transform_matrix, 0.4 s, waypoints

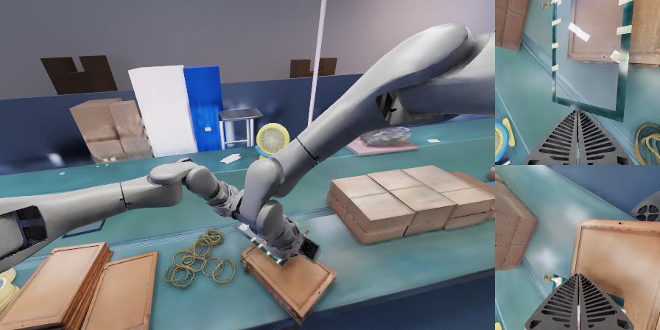R 295 -108 79, 37 -38 -85, -65 54 -53, 0. L 457 63 87, 44 -35 -83, -61 56 -56, 0. Base. Camera -115 26 632, 87 3 -50, 1 -100 -4
right matrix: -0.658 -0.654 0.373 0.295 -0.752 0.541 -0.377 -0.108 0.045 -0.529 -0.848 0.079; gripper: 0.000
left matrix: -0.655 -0.612 0.444 0.457 -0.755 0.555 -0.349 0.063 -0.033 -0.564 -0.825 0.087; gripper: 0.000
base: 0.000 0.000 0.000

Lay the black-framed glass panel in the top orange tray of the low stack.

right matrix: -0.715 -0.606 0.348 0.230 -0.698 0.589 -0.408 -0.127 0.042 -0.534 -0.844 0.079
left matrix: -0.712 -0.564 0.418 0.403 -0.701 0.602 -0.382 0.032 -0.037 -0.565 -0.824 0.084
